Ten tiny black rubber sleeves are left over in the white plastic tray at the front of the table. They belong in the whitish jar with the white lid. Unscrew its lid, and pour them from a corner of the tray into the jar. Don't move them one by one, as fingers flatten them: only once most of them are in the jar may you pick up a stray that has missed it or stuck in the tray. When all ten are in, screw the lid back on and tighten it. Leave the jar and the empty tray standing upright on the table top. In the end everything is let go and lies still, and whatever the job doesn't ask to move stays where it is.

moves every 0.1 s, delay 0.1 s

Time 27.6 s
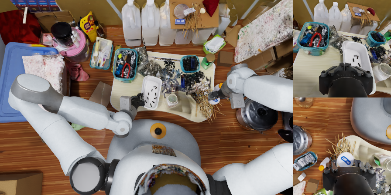C576 R588741310500600500401500490057e604589264 L496754324530573562595477481004e398652295

L498484513497516505497
L497484515497516506497
L496484516497516506497
L496484516497517506497
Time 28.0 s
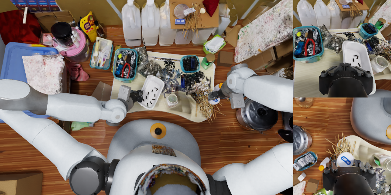C576 R588741310500600500401500490057e604589264 L496749326538579548589483459004e391642288

L496484517498517507497
L496484518498516507497
L497485517497516506497
L497484517497516506497
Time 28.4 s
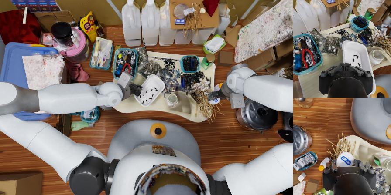C576 R588741310500600500401500490057e604589264 L496744330541585533577487438004e390633284

L496484518497517506497
L497484518497517506497
L497485518498516507497e526464514
L499486517498516507497e533459516
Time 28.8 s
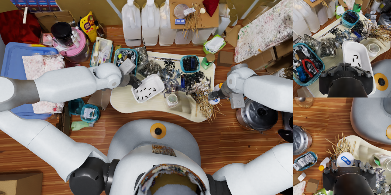C576 R588741310500600500401500490057e604589264 L496738334540590517559489420004e395626286

L501489516500517508497
L506492516501516508497
L514494512501517508497e545470519
L517495512502517507497e552468518
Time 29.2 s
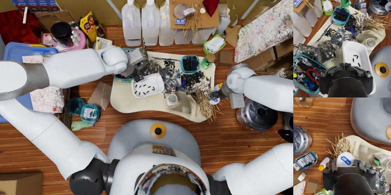C576 R588741310500600500401500490057e604589264 L499734338533594507538493408004e409613293

L515496512503517508497
L515496512503517508497
L518495511502518507497e552479510
L520495511502518507497e556478507
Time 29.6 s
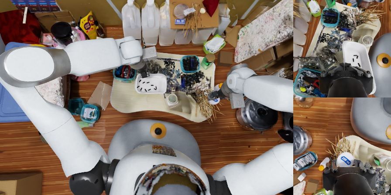C576 R588741310500600500401500490057e604589264 L506732340524597502513499401004e428604299

L515495513503517508497
L517495513503517508497
L519495512503517507497
L521496510502518507497
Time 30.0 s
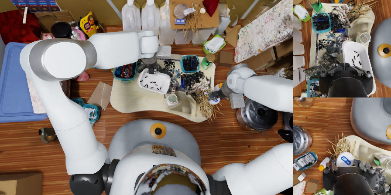C576 R588741310500600500401500490057e604589264 L513730344513599500487502401004e447598301

L519496510502517507497
L520496510503517507497
L520495506504518505497e515509507
L521496501504518504497e506511508
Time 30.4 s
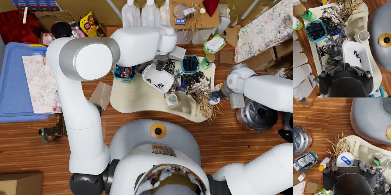C576 R588741310500600500401500490057e604589264 L521728347503600502461503408004e461597302

L522497493504517502497
L523497489506518502497
L520496487507518502497e501502501
L520496487507518502497e495506505
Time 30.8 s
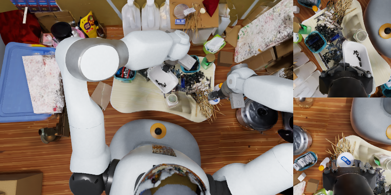C576 R588741310500600500401500490057e604589264 L529727345500599510439508422004e464598303

L521498484505518501497
L521499483505519501497
L520497486506518501497e501504503
L519496487507518502497e498508506
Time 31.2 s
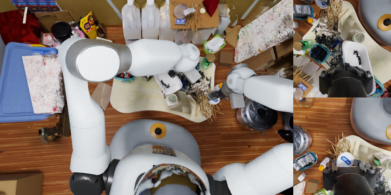C576 R588741310500600500401500490057e604589264 L537725340502598520420514442004e465599303

L521498484506518501497
L520498484506518501497
L516497486506518500497e495506505
L513496487506517498497e484511509
